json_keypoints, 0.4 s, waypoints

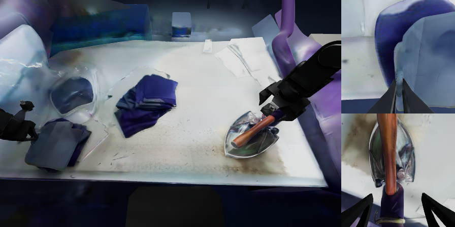R 485 -317 191, 1 0 -100, 84 55 1, 74. L 431 555 83, 1 -1 -100, -9 -100 1, 8. Base. Camera 218 25 636, 50 0 -87, 0 -100 0
{"right": {"points": [484.1, -318.0, 310.6, 446.0, -343.1, 190.1, 524.6, -291.8, 191.1]}, "left": {"points": [429.4, 555.7, 203.4, 429.6, 540.7, 83.5, 432.1, 568.7, 83.3]}, "base": [0.0, 0.0, 0.000]}

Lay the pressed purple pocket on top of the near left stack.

{"right": {"points": [484.3, -317.9, 310.4, 445.6, -343.3, 189.9, 525.2, -291.4, 190.9]}, "left": {"points": [425.3, 561.0, 189.0, 423.7, 550.9, 69.0, 425.4, 570.8, 69.0]}}
